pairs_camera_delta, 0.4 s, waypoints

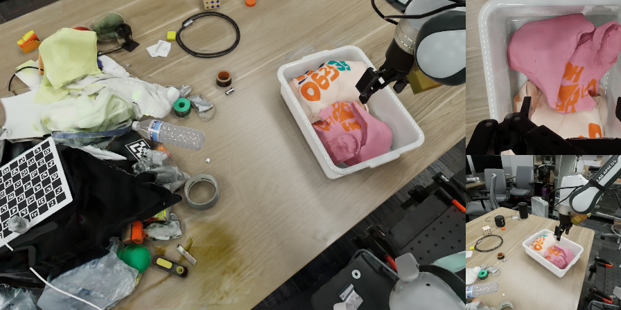R 334 -135 736, 0 46 89, -93 32 -16, 86. Camera 794, 0 -45 -89

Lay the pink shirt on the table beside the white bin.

position x=-1 y=-17 z=+15 grip=-10
